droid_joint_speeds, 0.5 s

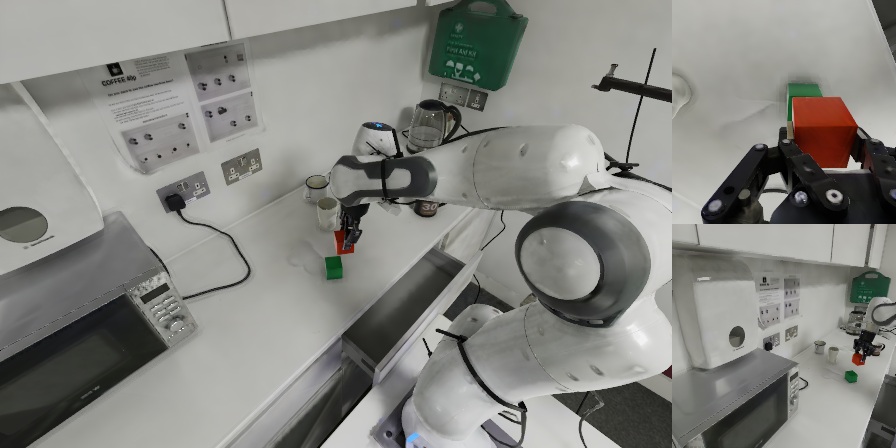R joints 5 -23 -25 -143 2 125 -75, 418 -117 145, 11 17 -98, -83 56 1, 50. Camera -16 332 770, 54 -51 -67, -70 -72 -1

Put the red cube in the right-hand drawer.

[-0.65, -0.04, -0.40, -0.26, -0.29, 0.35, 0.51, 0.88]
